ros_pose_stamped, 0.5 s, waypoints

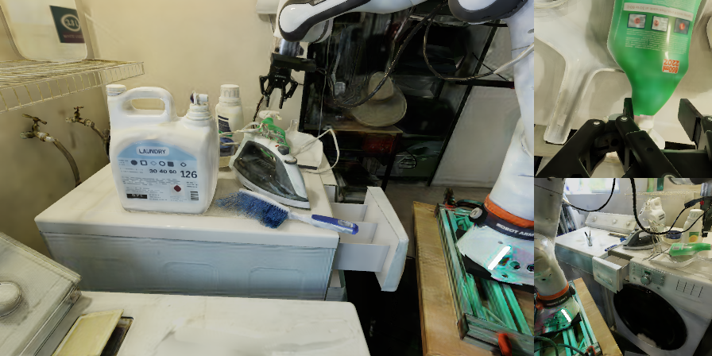R 707 -157 280, 14 0 -99, 79 60 11, 47. Camera 330 719 485, 36 -81 -47, -90 -43 4
pose: {position: {x: 0.7071, y: -0.1570, z: 0.2797}, orientation: {x: 0.446, y: 0.892, z: 0.030, w: 0.066}}
gripper: {position: 0.0475}

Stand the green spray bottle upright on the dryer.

pose: {position: {x: 0.7198, y: -0.1625, z: 0.2695}, orientation: {x: 0.461, y: 0.886, z: 0.026, w: 0.053}}
gripper: {position: 0.0480}
